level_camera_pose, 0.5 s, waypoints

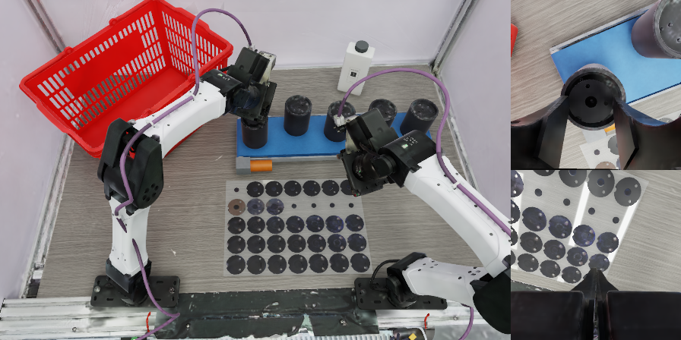R 205 777 396, -13 91 39, 94 0 33, 0. L -21 797 627, 22 78 58, 93 0 -36, 45. Camera 945, -2 87 50, 100 2 0
R551694349487591539594500533000 L495699407522578558593500464045

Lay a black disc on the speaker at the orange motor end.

L495699407522578558593500464060
